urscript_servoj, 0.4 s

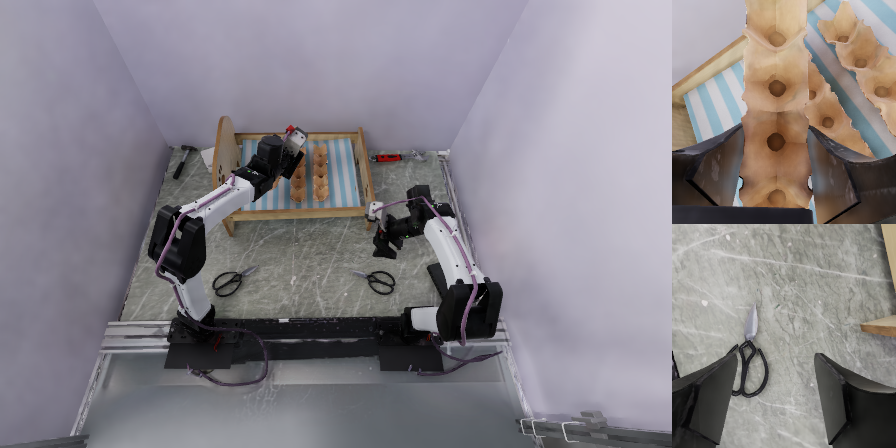R joints 5 74 60 -62 -42 -69, 231 -194 151, 11 69 -71, 98 -18 -1, 66. L joints -27 104 82 -3 -12 17, 499 98 211, 89 -23 -40, -38 -86 -34, 51. Camera -193 -20 974, 51 -5 -86, 0 -100 6
servoj([0.0841, 1.2938, 1.0391, -1.0790, -0.7385, -1.2037]) # right
rq_move(61) # right
servoj([-0.4739, 1.8191, 1.4384, -0.0465, -0.2044, 0.3022]) # left
rq_move(104) # left

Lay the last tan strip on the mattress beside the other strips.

servoj([-0.4350, 1.9447, 1.6310, -0.2900, -0.3426, -0.0755]) # left
rq_move(114) # left
